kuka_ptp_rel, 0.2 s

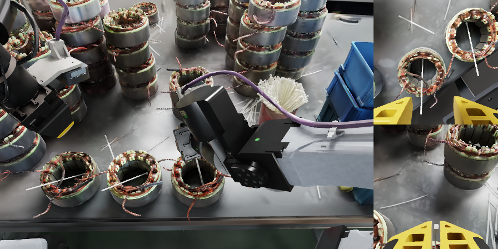R joints 52 71 34 0 25 17, 266 -2 134, 78 32 -54, 38 -92 1, 3. L joints 9 71 75 -85 11 45, 215 231 213, 19 -16 -97, -62 -79 1, 34. Camera -93 -2 539, 67 1 -74, -1 -100 -2

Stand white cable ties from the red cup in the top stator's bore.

R: PTP_REL {A1 0.08, A2 -0.04, A3 0.03, A4 0.15, A5 0.21, A6 0.13}
R: GRIP(0.0)
L: GRIP(34.5)
